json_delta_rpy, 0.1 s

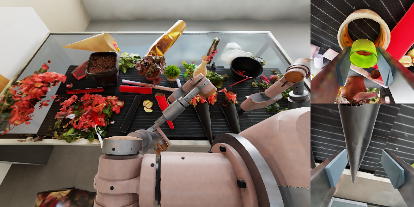R 324 -173 125, -1 0 -100, 23 -97 0, 51. L 438 212 80, 26 21 -94, -64 77 -1, 34. Camera 8 320 757, 50 2 -87, 2 -100 -1

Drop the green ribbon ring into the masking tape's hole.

{"right": {"grip": 0.64}, "left": {"position": {"x": -0.1, "y": 0.2, "z": -5.2}, "grip": 0.39}}
